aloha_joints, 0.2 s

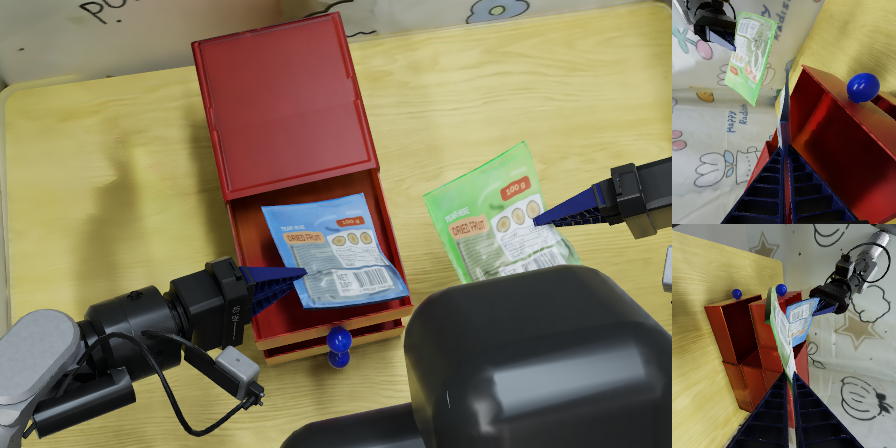R joints -63 -106 85 -116 2 -53 -116, 261 -165 303, -2 91 -41, 9 41 91, 8. L joints -1 88 -26 -126 -19 -33 88, 267 104 260, 16 -93 -32, -41 23 -88, 7. Camera 48 109 1266, 26 -6 -96, -21 -98 0
[-0.015, 1.535, -0.448, -2.207, -0.329, -0.571, 1.541, 0.06, -1.100, -1.855, 1.489, -2.031, 0.032, -0.932, -2.023, 0.07]

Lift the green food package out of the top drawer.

[-0.174, 1.533, -0.580, -2.203, -0.439, -0.474, 1.424, 0.00, -1.100, -1.855, 1.489, -2.031, 0.032, -0.932, -2.023, 0.00]
